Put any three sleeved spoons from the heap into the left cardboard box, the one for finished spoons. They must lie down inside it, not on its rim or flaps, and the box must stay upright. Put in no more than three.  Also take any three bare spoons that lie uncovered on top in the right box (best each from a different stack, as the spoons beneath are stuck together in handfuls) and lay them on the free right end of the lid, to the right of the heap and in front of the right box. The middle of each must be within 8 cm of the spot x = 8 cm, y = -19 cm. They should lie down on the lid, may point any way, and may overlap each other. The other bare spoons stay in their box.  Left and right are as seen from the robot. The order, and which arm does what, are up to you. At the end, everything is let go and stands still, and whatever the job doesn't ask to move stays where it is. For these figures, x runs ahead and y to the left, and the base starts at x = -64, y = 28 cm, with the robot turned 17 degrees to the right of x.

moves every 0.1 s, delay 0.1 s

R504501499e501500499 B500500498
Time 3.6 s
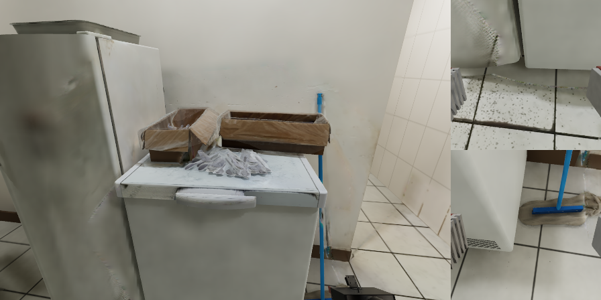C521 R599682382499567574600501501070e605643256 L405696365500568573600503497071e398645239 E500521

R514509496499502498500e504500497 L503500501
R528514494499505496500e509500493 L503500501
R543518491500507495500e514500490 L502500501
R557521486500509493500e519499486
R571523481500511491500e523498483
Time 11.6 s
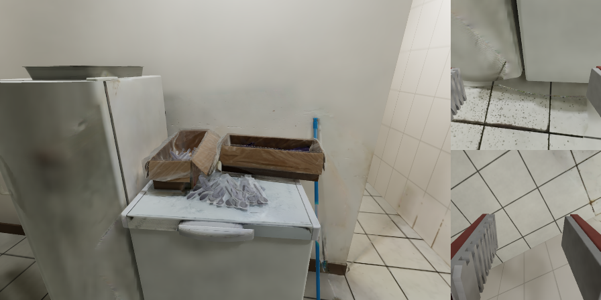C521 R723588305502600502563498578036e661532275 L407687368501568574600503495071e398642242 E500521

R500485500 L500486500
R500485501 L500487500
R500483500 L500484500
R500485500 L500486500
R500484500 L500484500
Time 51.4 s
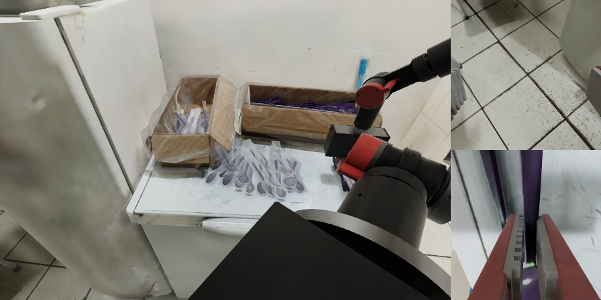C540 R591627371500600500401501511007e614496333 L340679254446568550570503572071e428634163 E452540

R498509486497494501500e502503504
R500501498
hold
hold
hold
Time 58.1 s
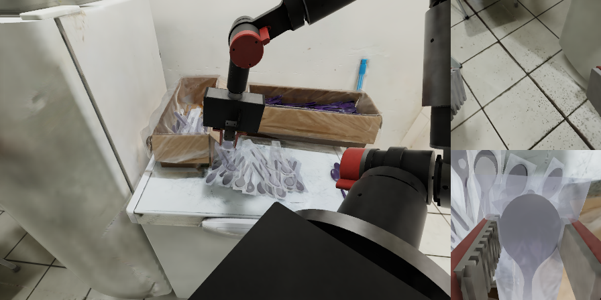C540 R497585373487598515401486505031e568483346 L340679254446568550570503572071e428634163 E452540

R498482497502498501500e507498494
R499496500
hold
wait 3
R498500501e499500502
R493499506e494501505
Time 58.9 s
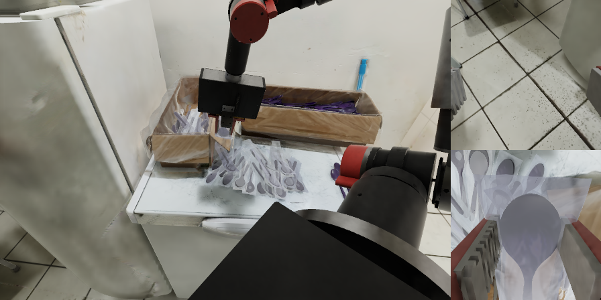C540 R496580372485598516401485503031e571482343 L340679254446568550570503572071e428634163 E452540

R486498512499499500500e487503509
R479498518e480505513
R475500523499498499500e474508517
R472503527e469511520
R470506531499499499500e466515522
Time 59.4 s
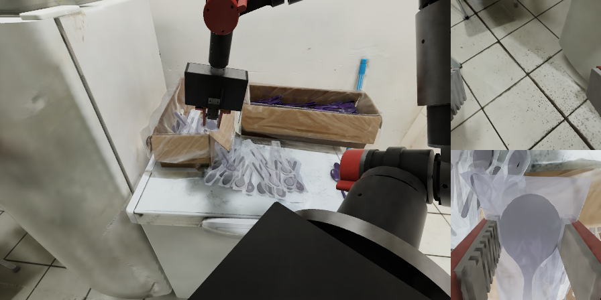C540 R485580383485598515401485501031e560486351 L340679254446568550570503572071e428634163 E452540

R470510533498499498500e464519523
R472514535e463523523
R476519534498500498500e465526521
R480523534498501497500e465529521
R484527532497501497500e467531519
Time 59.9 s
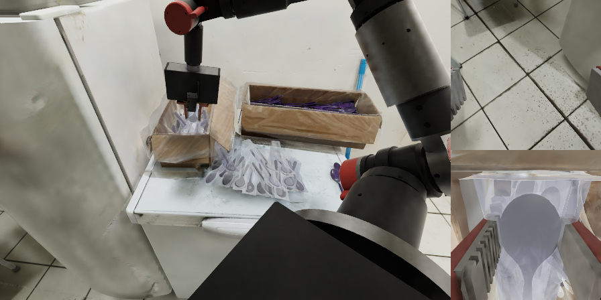C540 R471587402488599512401488501031e542498362 L340679254446568550570503572071e428634163 E452540

R488528529497501497500e471532516
R493528525498501497500e476530513
R497527521498501497500e480527511
R499523516498502497500e484523508
R500517511e489517505
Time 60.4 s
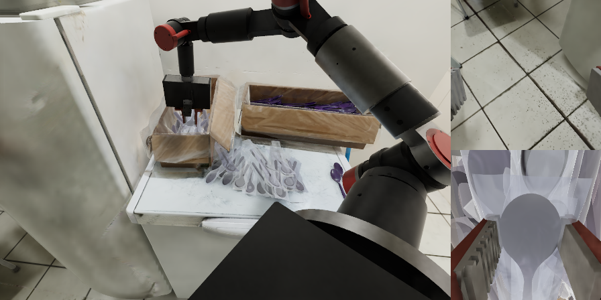C540 R467601415494600507400493503031e530512369 L340679254446568550570503572071e428634163 E452540

R501510506e495510503
R501504503e498504501
hold
hold
hold
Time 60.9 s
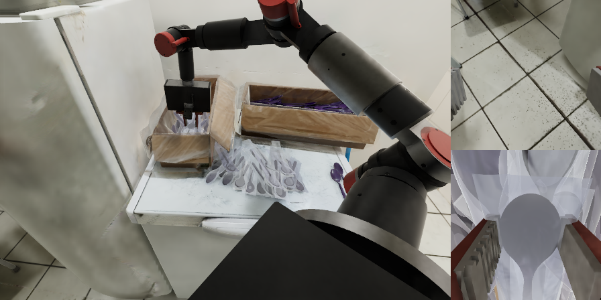C540 R467604416494600507400494503031e528515370 L340679254446568550570503572071e428634163 E452540

hold
R500493500499500500514
R500487500499500500509
R499486500
R499486499
R500488499
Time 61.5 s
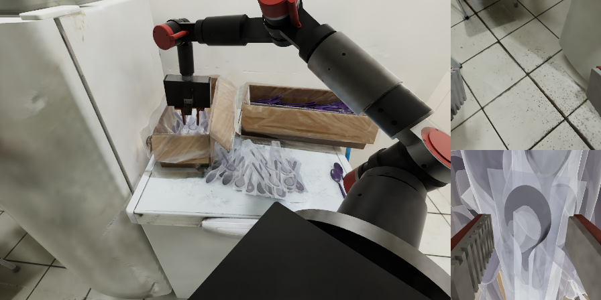C540 R467599416494600506400494504040e527515369 L340679254446568550570503572071e428634163 E452540

R500494500
R500498500
hold
hold
R504489505502505501500e508491499
R514471511506513505500e526476497
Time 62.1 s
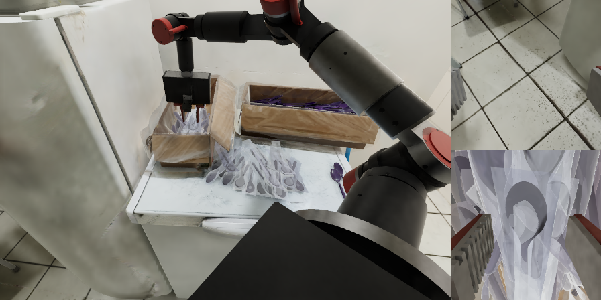C540 R467595416494600507400493506040e529512369 L340679254446568550570503572071e428634163 E452540

R516469511506514506500e532474497
R509482506503507503500e517487498
R502495501
hold
hold
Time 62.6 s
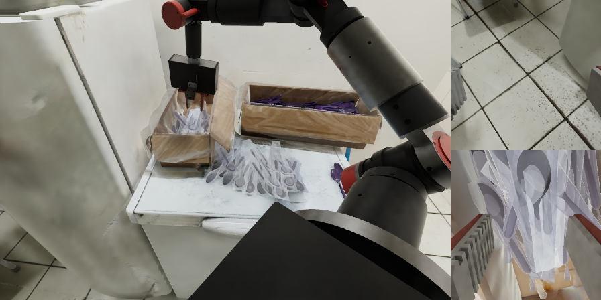C540 R472587420490598514403487518040e537506368 L340679254446568550570503572071e428634163 E452540

hold
R505499504500502500500e504499501
R519494516502508500500e511496502
R539488530504517500500e521492502
R558484540505524500500e529489502
R576482546505531501500e537488502
R591481547505536502500e543489501
